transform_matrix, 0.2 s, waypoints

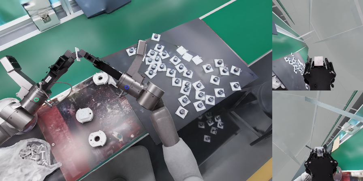R 476 -41 309, 62 72 32, 50 -4 -87, 19. L 478 0 309, 51 -79 34, -50 5 87, 59. Camera 126 -125 785, 37 -10 -93, -23 -97 1
right matrix: 0.608 0.497 0.619 0.476 -0.695 -0.043 0.718 -0.041 0.384 -0.867 0.319 0.309; gripper: 0.019
left matrix: 0.700 -0.496 0.514 0.478 0.612 0.045 -0.790 0.000 0.369 0.867 0.336 0.309; gripper: 0.059

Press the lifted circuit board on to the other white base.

right matrix: 0.608 0.497 0.619 0.476 -0.695 -0.044 0.717 -0.041 0.384 -0.867 0.319 0.309; gripper: 0.000
left matrix: 0.698 -0.498 0.515 0.478 0.613 0.044 -0.789 -0.007 0.370 0.866 0.336 0.310; gripper: 0.058
